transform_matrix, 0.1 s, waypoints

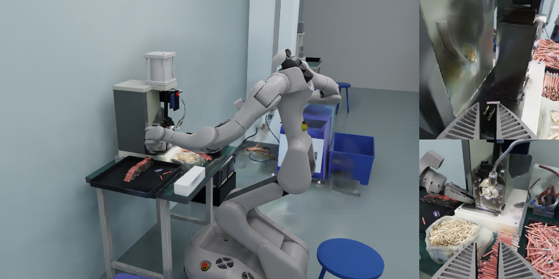R 393 -208 162, 82 33 -47, 37 -93 1, 30. L 673 -13 69, 36 -77 -53, -91 -41 -1, 20. Camera -316 1663 825, 35 -87 -34, -93 -38 0
right matrix: 0.432 0.374 0.821 0.393 0.179 -0.928 0.328 -0.208 0.884 0.006 -0.467 0.162; gripper: 0.030
left matrix: 0.209 -0.910 0.358 0.673 -0.485 -0.414 -0.770 -0.013 0.849 -0.013 -0.528 0.069; gripper: 0.020

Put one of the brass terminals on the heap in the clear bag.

right matrix: 0.432 0.380 0.818 0.393 0.178 -0.925 0.335 -0.207 0.884 0.001 -0.467 0.162; gripper: 0.031
left matrix: 0.213 -0.910 0.357 0.672 -0.485 -0.416 -0.770 -0.012 0.848 -0.009 -0.529 0.066; gripper: 0.011
